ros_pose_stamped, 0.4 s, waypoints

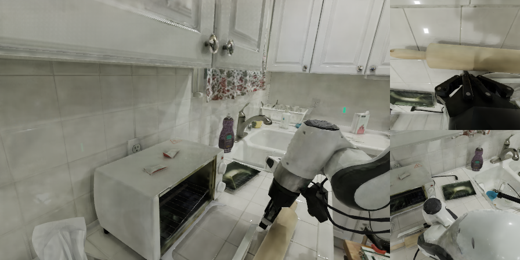R 438 -40 28, 26 -6 -96, 24 97 0, 0. Camera 484 503 471, 31 -90 -29, -94 -34 4
pose: {position: {x: 0.4379, y: -0.0397, z: 0.0281}, orientation: {x: 0.120, y: 0.983, z: -0.017, w: 0.135}}
gripper: {position: 0.0003}

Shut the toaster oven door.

pose: {position: {x: 0.4361, y: -0.0393, z: 0.0301}, orientation: {x: 0.120, y: 0.983, z: -0.015, w: 0.136}}
gripper: {position: 0.0005}
